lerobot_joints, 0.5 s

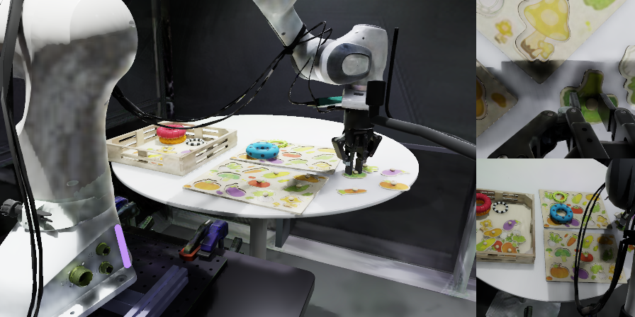R joints -5 52 -25 -90 27 133 96, 619 -309 18, 1 1 -100, 70 -72 0, 26. Camera -346 -408 371, 86 38 -33, 40 -92 0
{"j1.pos": -5.4, "j2.pos": 51.8, "j3.pos": -25.2, "j4.pos": -90.1, "j5.pos": 26.5, "j6.pos": 133.2, "j7.pos": 95.9, "grip.pos": 29}

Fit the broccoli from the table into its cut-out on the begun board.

{"j1.pos": -5.4, "j2.pos": 52.2, "j3.pos": -25.5, "j4.pos": -89.5, "j5.pos": 26.6, "j6.pos": 133.1, "j7.pos": 95.9, "grip.pos": 30}
